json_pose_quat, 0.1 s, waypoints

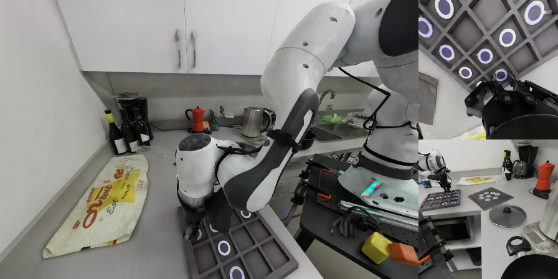R 463 469 30, 1 0 -100, -29 96 0, 37. Camera 299 654 498, 49 -74 -46, -83 -56 2
{"arm": {"position": [0.463, 0.469, 0.030], "rotation": [0.004, -0.146, 0.989, -0.001], "gripper": 0.037}}

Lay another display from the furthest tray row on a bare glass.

{"arm": {"position": [0.463, 0.469, 0.024], "rotation": [0.000, -0.143, 0.990, -0.003]}}
